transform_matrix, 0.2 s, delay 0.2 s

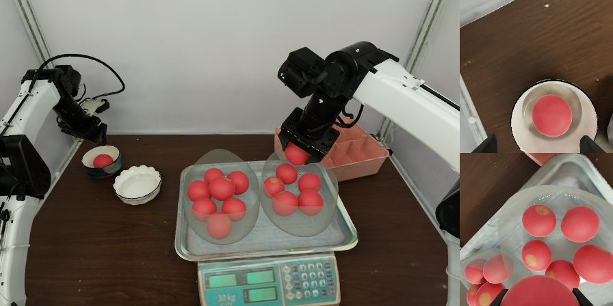R 332 -139 249, 30 12 -95, -54 -80 -27, 52. L 556 424 122, 33 -8 -94, -39 -92 -6, 71. Camera -162 14 657, 77 -1 -64, -1 -100 0
right matrix: 0.788 -0.535 0.303 0.332 -0.589 -0.799 0.122 -0.139 0.177 -0.275 -0.945 0.249; gripper: 0.052
left matrix: 0.859 -0.387 0.335 0.556 -0.385 -0.920 -0.075 0.424 0.337 -0.064 -0.939 0.122; gripper: 0.071

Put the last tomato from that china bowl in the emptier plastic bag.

right matrix: 0.786 -0.540 0.301 0.332 -0.590 -0.801 0.105 -0.144 0.184 -0.260 -0.948 0.250; gripper: 0.049
left matrix: 0.875 -0.389 0.290 0.549 -0.384 -0.920 -0.076 0.417 0.296 -0.045 -0.954 0.110; gripper: 0.072
